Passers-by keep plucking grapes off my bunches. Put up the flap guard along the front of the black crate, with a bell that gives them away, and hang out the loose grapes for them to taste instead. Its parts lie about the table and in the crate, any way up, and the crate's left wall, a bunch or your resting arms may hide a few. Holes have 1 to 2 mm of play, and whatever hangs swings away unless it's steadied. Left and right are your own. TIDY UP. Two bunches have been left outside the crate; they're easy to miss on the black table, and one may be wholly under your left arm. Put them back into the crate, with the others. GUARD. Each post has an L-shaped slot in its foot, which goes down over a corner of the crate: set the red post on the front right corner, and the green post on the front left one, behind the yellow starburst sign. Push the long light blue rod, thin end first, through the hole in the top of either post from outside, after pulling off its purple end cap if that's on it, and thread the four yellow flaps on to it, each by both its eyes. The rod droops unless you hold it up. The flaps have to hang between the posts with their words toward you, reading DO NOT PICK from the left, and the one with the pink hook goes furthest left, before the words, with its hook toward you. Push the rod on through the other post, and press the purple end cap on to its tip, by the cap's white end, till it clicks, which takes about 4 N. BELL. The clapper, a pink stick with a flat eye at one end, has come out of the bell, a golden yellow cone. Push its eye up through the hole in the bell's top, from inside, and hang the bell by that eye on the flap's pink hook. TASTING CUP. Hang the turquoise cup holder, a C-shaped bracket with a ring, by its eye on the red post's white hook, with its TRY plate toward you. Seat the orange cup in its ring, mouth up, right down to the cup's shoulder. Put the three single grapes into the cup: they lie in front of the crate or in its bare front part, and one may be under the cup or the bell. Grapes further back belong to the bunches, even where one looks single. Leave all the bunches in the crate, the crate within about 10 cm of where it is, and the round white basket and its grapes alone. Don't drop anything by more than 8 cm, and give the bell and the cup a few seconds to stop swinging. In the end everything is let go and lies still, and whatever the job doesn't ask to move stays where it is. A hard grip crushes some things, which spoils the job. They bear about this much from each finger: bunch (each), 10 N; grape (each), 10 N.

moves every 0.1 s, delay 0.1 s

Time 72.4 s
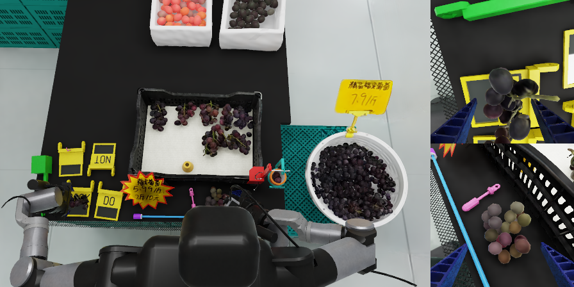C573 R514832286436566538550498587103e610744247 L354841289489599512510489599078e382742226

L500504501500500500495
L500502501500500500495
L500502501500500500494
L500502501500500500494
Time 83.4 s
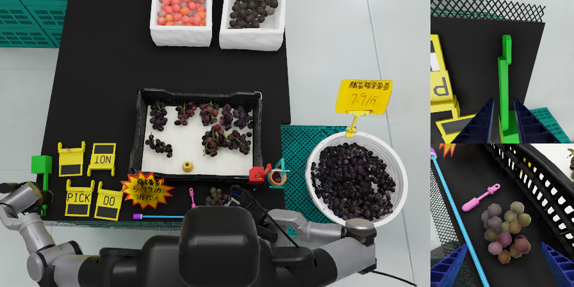C573 R514832286436566538550498587103e610744247 L327836293479597513402479492030e387750236

L497512503
L498511502
L499508501
L500507500
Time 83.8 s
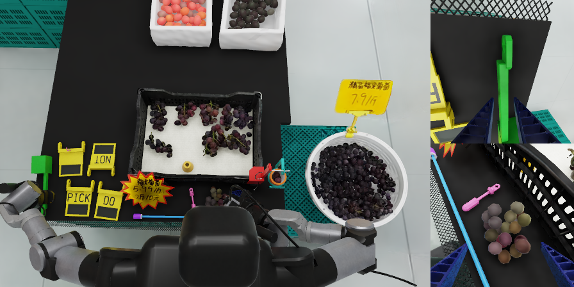C573 R514832286436566538550498587103e610744247 L326840294479597512402480492030e388749243

L500507501
L501507501
L501507501
L500506501
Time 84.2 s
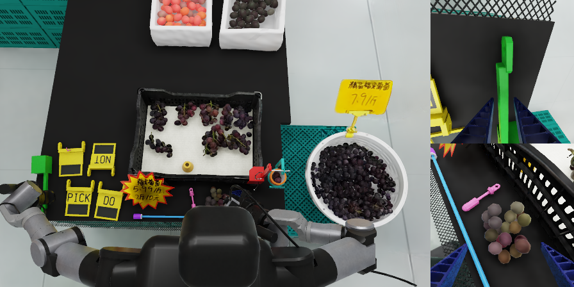C573 R514832286436566538550498587103e610744247 L325843294479597512402480491030e388749246

L501505501
L500503501
L500501501500500499470
L500500501500500499470
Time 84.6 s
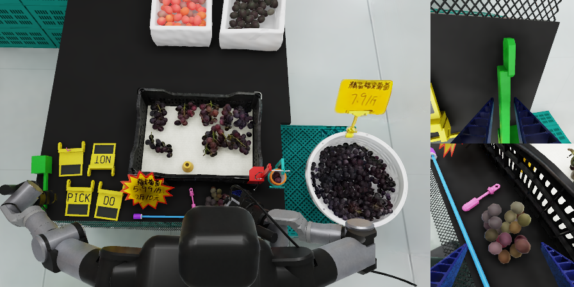C573 R514832286436566538550498587103e610744247 L325845294480597512402481492023e389748249

L500500501500500500484
L500500501500500500487
L500500500500500500487
L500500500500500500487e500502497
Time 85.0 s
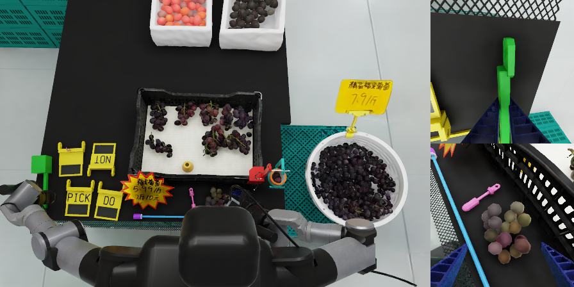C573 R514832286436566538550498587103e610744247 L325845294480597512402481492014e389748250

hold
hold
hold
hold
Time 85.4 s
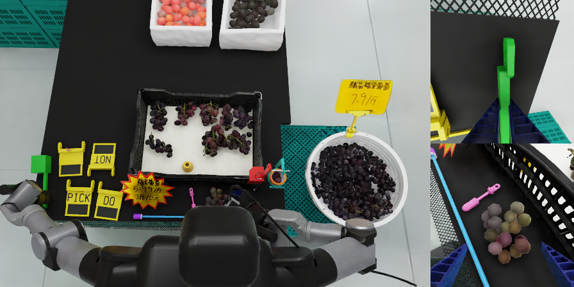C573 R514832286436566538550498587103e610744247 L325844295480597512402481492014e389748249

L501486499
L501472499
L498456501501501502489
L497447503501501502489
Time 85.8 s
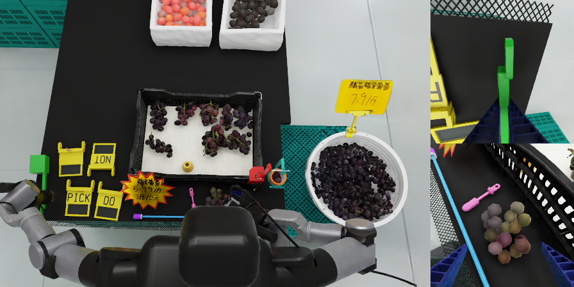C573 R514832286436566538550498587103e610744247 L326838294481597511402482491012e387748242

L494454505500508508489
L492464508500514515490
L495475509498518520490
L497480513498520522490
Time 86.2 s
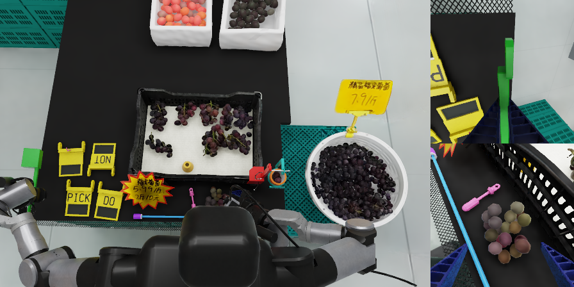C573 R514832286436566538550498587103e610744247 L323821296468594514406467503012e384746230

L504482515498521522490
L507480514498521522490
L514478515497521522490
L518477515497520522490e508507479
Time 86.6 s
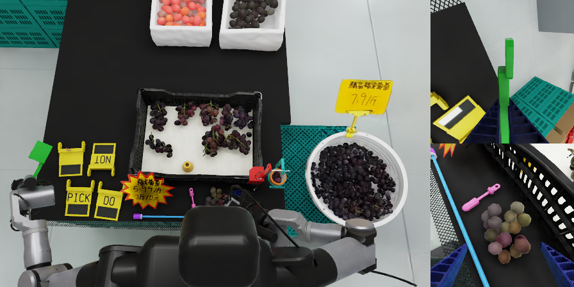C573 R514832286436566538550498587103e610744247 L324812301444580524426440530012e385747220

L525478517497521522490e511509479
L529480516498521522490
L533482515498521522490
L534484513498521521490
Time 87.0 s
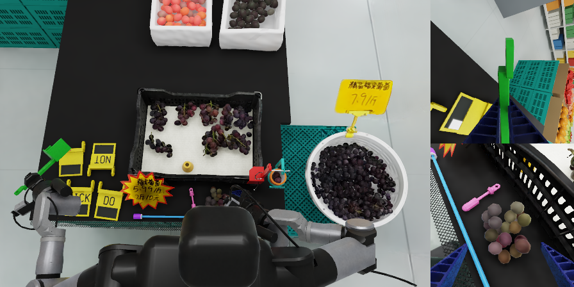C573 R514832286436566538550498587103e610744247 L333803307430559539462422550012e389750212

L535483513499522521490
L534482512499522521490
L535480510498521520490
L535476509498521521490e511499478
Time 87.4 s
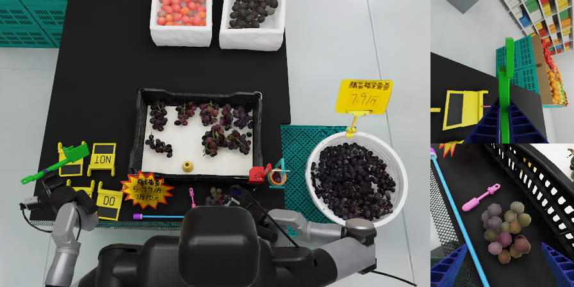C573 R514832286436566538550498587103e610744247 L346794312430537561506418557012e393750204

L536474508499522521490e511497477
L536474507499521520490
L538474506498521521490
L540474506498521521490
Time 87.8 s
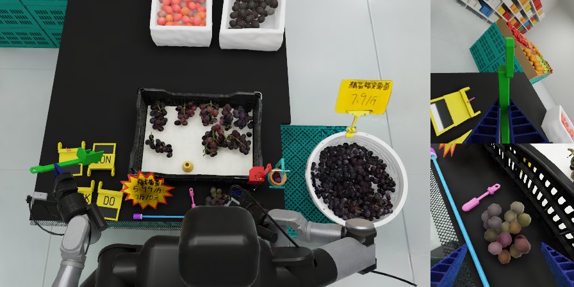C573 R514832286436566538550498587103e610744247 L360783316443517580548427550012e396748195

L542477504498521521490
L544477504499521521490e512496482
L547481502499521521490e516501483
L548483501499520522490
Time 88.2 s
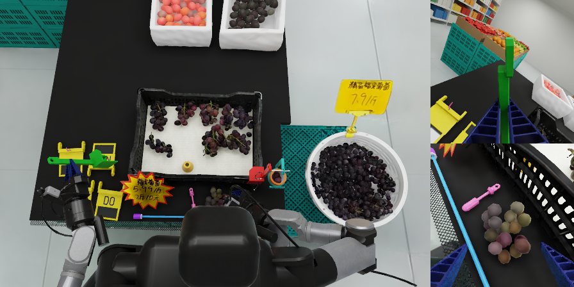C573 R514832286436566538550498587103e610744247 L379773318467504594581449530012e398744189

L551488501499520521490
L554491500499521521490
L554496499499520520490
L552497498500519518490
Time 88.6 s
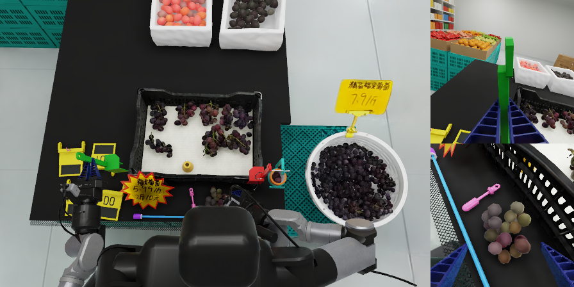C573 R514832286436566538550498587103e610744247 L400768318496499600598479504012e397740186

L546498498500517515490
L540499497500515513490
L522500498500508507490
L507500499
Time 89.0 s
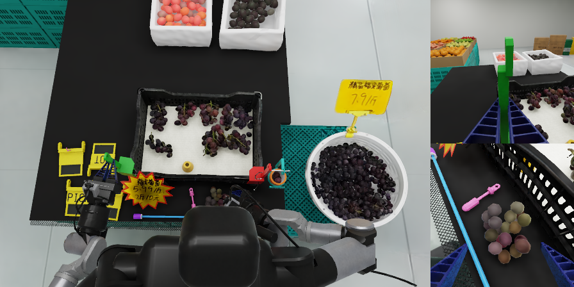C573 R514832286436566538550498587103e610744247 L417768317518500598598500482012e391733190

hold
hold
L501501500499497500490
L500503500499494500490
L500501500499493499490
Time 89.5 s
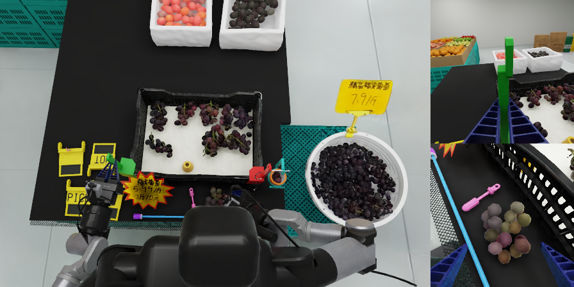C573 R514832286436566538550498587103e610744247 L417769317516502599599501484012e394736188

L500501501499493499490
L500500501499493499490
L500500501499493500490
L500503504501496500490
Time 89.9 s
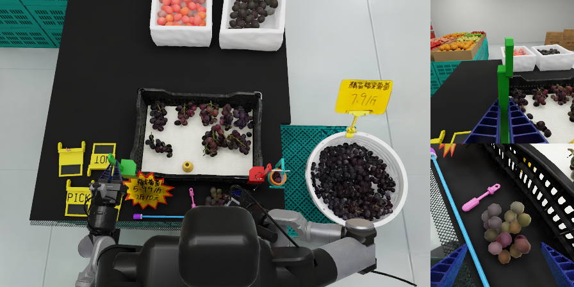C573 R514832286436566538550498587103e610744247 L418771316506505600600500494012e410748182

L500508507e500507507
L502513504e486499507
L502511502
L502514501
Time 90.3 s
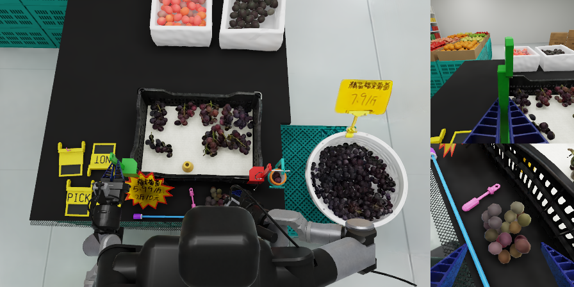C573 R514832286436566538550498587103e610744247 L418774318504504600600500496012e415753183

L503518500
L504517500e480494509
L505513501e485497508
L504511502
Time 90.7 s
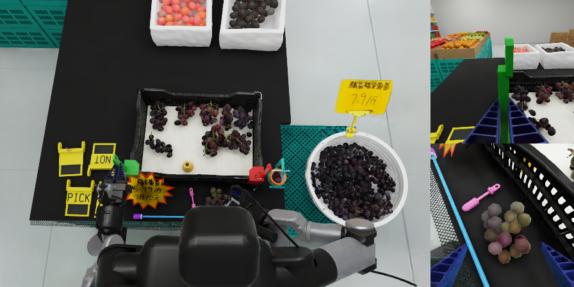C573 R514832286436566538550498587103e610744247 L419781318504504600600500496012e409752185

L502511501
L500507501
L500507501
L500507501
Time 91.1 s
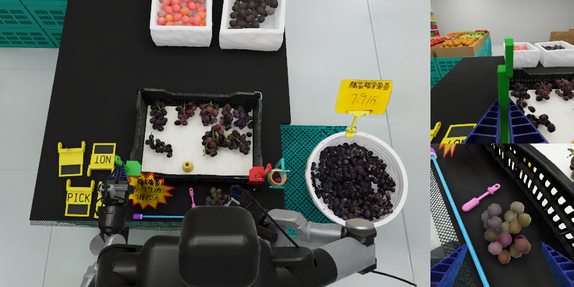C573 R514832286436566538550498587103e610744247 L419784318504504600600500496012e406752187

L501507500
L501504500
L500504501
L500505501
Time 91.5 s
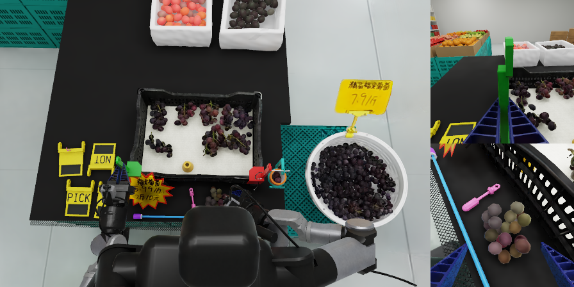C573 R514832286436566538550498587103e610744247 L419786318504504600600500496012e405752189

L500506501
L500505501
L500503501
hold
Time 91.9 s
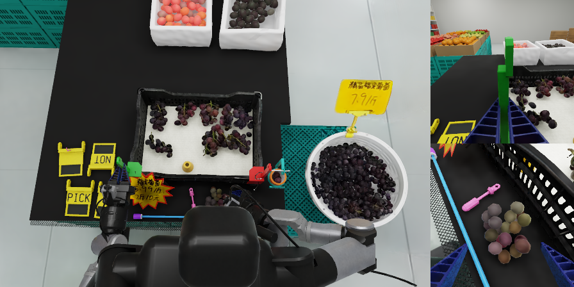C573 R514832286436566538550498587103e610744247 L419788318504504600600500496012e405752190

hold
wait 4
L500499500500500500516
L500499500500500500516
L500500500500500500513
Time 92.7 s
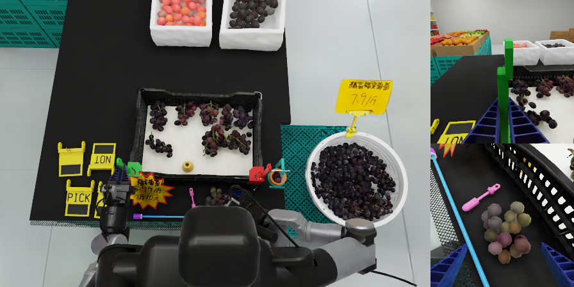C573 R514832286436566538550498587103e610744247 L419788318504504600600500496025e404752190

hold
hold
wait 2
L500500482
L499499464
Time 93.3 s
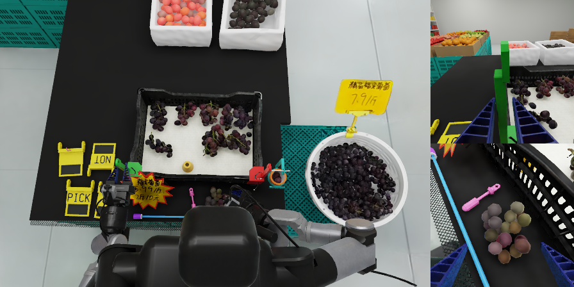C573 R514832286436566538550498587103e610744247 L419788317504503600600500496026e404751189

L484504464496494493500
L469507473493487487500
L458516481491482483500
L454526485489480481500e519502487
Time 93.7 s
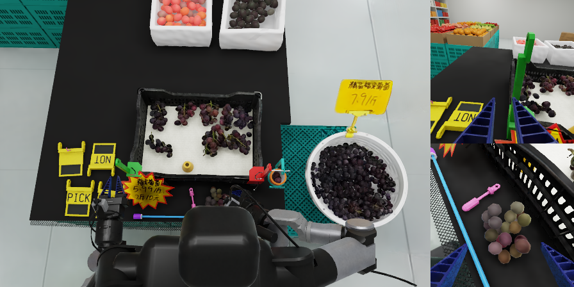C573 R514832286436566538550498587103e610744247 L410791305492511599599487509026e405744182

L457538485489479481500e519510494
L464545484490479481500
L474551483489479481500
L481551484489480481500
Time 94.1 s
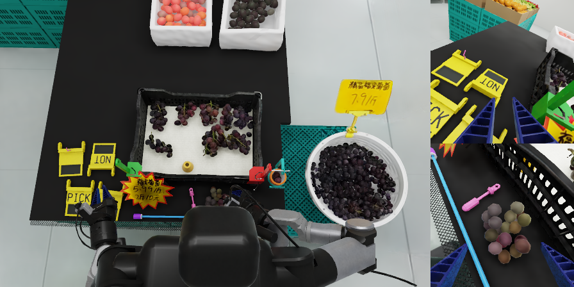C573 R514832286436566538550498587103e610744247 L394808298469533589584465542026e412747180

L493547486488482481500
L498540487486482482500
L505530487484483482500
L508524487484483482500
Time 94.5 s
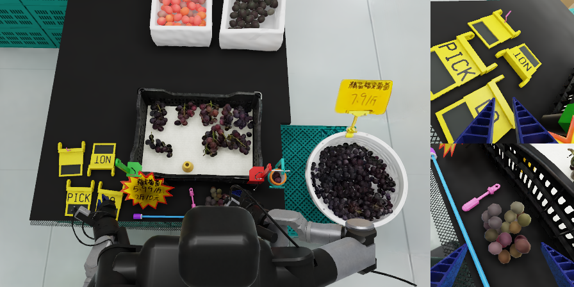C573 R514832286436566538550498587103e610744247 L390827291458560569556457571026e405750187

L511518487483485483500e485507524
L512516486482486483500
L515512487482487482500
L518510487481488481500
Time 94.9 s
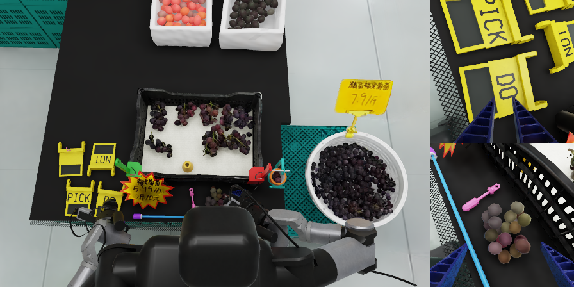C573 R514832286436566538550498587103e610744247 L395836283465585539526469591026e398752197

L522506489482491480500
L524503490483492479500
L529497492484493477500
L532491495485494476500
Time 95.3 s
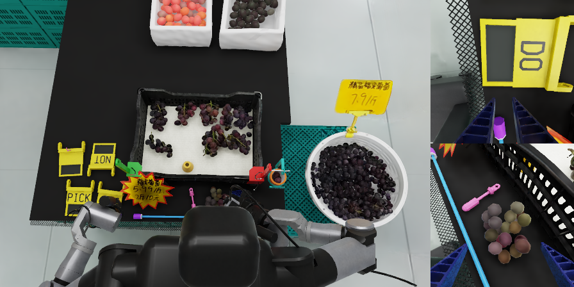C573 R514832286436566538550498587103e610744247 L407839276492599509506491599026e393753209

L531486497487496477500
L530484499489497478500e501507518
L515490501495498488500e503506509
L503498502499499497500
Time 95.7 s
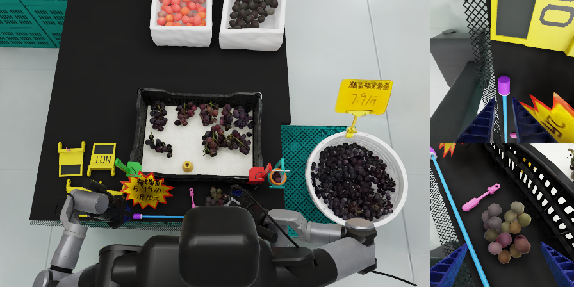C573 R514832286436566538550498587103e610744247 L420834274524597492501508600026e391754217

hold
hold
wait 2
R495508504497502505500
R490515508495503511500
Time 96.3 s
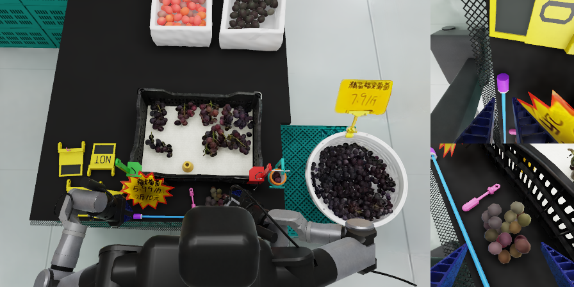C573 R513832287435566538550500587103e609745247 L420834275525596492501508600026e392755217

R491518510496503508500
R492517509498502503500
R488513508
R489511508
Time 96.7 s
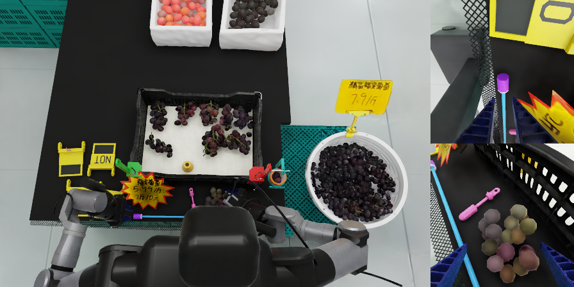C573 R508838290430561537552509585103e606750246 L420834275525596492501508600026e392755217

R493507505
R495506503
R494506503
R494506503
